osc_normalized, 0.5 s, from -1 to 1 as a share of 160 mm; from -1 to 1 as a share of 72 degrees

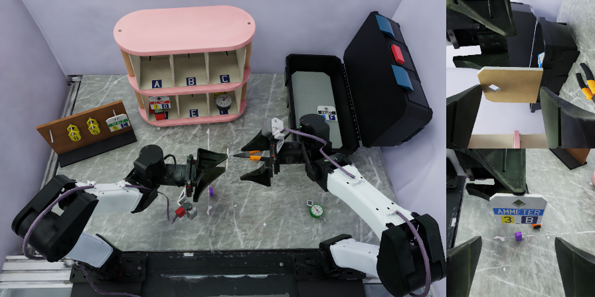R 227 -64 215, 6 98 -18, 100 -7 -1, 80. L 223 -8 202, -6 -100 -3, -3 3 -100, 63. Camera -185 13 961, 52 -3 -85, -2 -100 2

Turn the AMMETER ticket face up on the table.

[0.000, 0.000, 0.000, 0.000, 0.003, -0.001, -0.84, 0.002, -0.001, -0.002, 0.000, 0.000, 0.000, 0.48]
